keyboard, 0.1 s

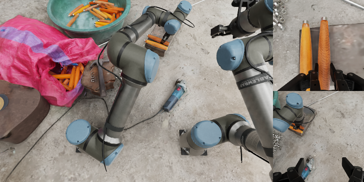R 375 543 545, 0 87 50, 100 1 -2, 88. L 181 893 852, -26 95 14, 48 0 88, 28. Camera 977, -1 89 45, 100 1 0

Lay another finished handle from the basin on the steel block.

L> w1 z13
